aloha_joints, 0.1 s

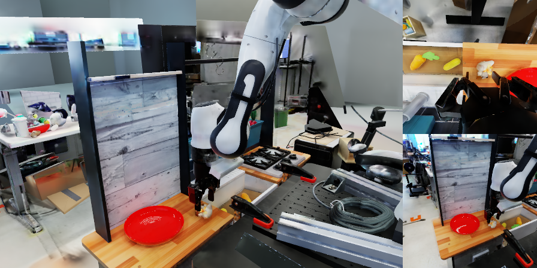R joints -14 58 11 -108 -38 164 23, 558 14 142, 1 0 -100, -9 100 0, 68. Camera 34 590 635, 65 -70 -30, -73 -68 0
[-0.236, 1.020, 0.185, -1.886, -0.664, 2.869, 0.408, 0.79]

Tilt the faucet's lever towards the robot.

[-0.414, 0.904, 0.258, -2.032, -0.653, 2.906, 0.295, 0.78]
